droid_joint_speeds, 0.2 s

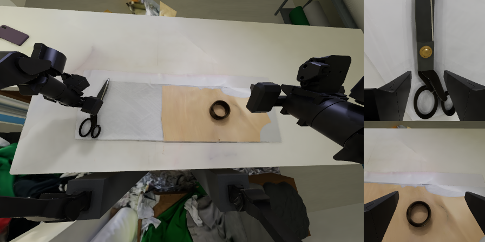R joints 1 69 73 -45 -1 0, 347 -302 273, 75 3 -66, 3 -100 -2, 86. L joints 0 115 87 -65 0 19, 365 312 53, -4 -1 -100, -32 -95 2, 41. Camera 193 -45 539, 23 -7 -97, -2 -100 7

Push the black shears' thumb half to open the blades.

[0.00, 0.00, 0.00, 0.00, 0.00, 0.00, 0.00, 0.00, -0.65, -0.90, 0.24, -0.01, 0.50, 0.53]
